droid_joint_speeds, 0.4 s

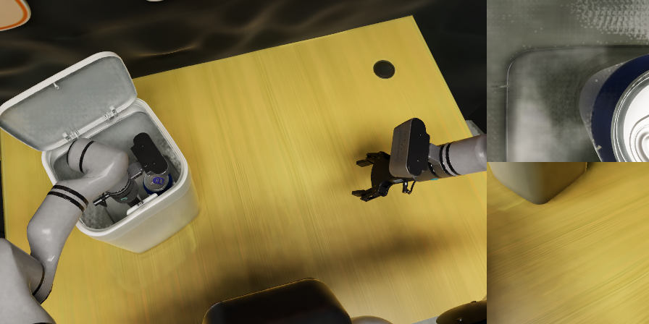R joints 10 84 -66 -98 -102 -105 125, 297 -293 173, 23 44 -87, 89 -46 0, 63. L joints -62 -94 131 49 108 77 -144, 395 193 37, 0 1 -100, -94 -34 0, 51. Camera 114 11 977, 33 -8 -94, -25 -97 0

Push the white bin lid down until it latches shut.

[0.00, 0.00, 0.00, 0.00, 0.00, 0.00, 0.00, 0.01, -0.06, 0.26, -0.09, 0.39, -0.09, 0.26, -0.20, 0.19]
